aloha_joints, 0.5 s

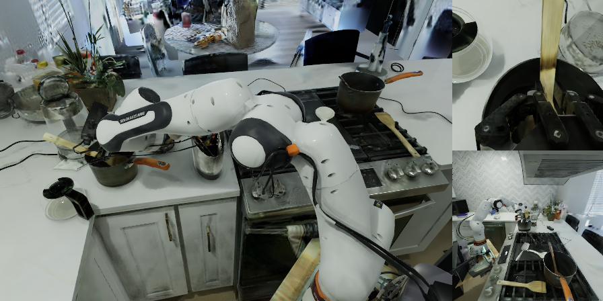R joints 3 33 8 -91 31 161 115, 825 156 103, 57 35 -74, 66 -73 17, 23. Camera 0 452 769, 49 -58 -65, -77 -64 0
[0.052, 0.571, 0.147, -1.584, 0.546, 2.806, 2.011, 0.26]

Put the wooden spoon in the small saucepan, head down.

[0.025, 0.579, 0.185, -1.610, 0.590, 2.850, 1.982, 0.00]
